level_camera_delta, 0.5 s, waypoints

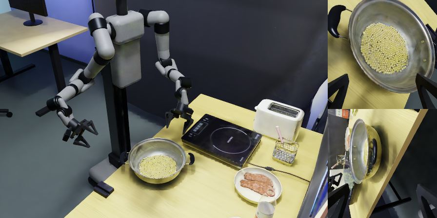R -352 970 1153, 79 48 -39, -53 85 -3, 89. L 60 955 1216, -29 62 -73, -88 -46 -4, 89. Base. Camera 1107, 0 56 83, 100 0 0

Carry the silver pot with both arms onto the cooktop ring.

R500500500500500500500 L500500500500500500499 B523512494
